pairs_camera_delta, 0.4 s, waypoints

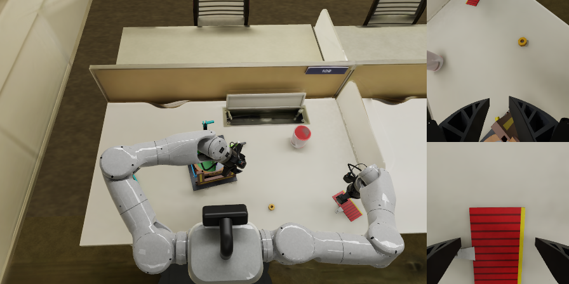R 649 273 1264, -1 48 88, 89 -40 23, 88. L 123 109 1129, 52 38 76, -48 87 -11, 33. Camera 1272, 1 -48 -87

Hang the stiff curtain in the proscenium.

R: position x=+0 y=+15 z=+23 rotation rx=-0.3 ry=+0.2 rz=-0.2 grip=+1 | L: position x=+1 y=+0 z=-1 rotation rx=+0.1 ry=+0.0 rz=+0.2 grip=+1
